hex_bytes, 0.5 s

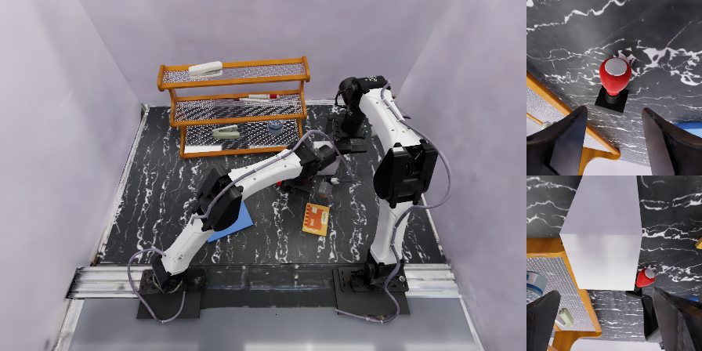R 216 695 538, -2 100 6, 2 6 -100, 91. L 66 779 446, -2 95 30, -30 28 -91, 54. Camera 853, -2 86 51, 100 2 0

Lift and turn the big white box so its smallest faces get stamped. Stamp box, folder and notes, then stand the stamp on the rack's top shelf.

8038018217F18007FE01B7FD7FD80C8117F87F769F
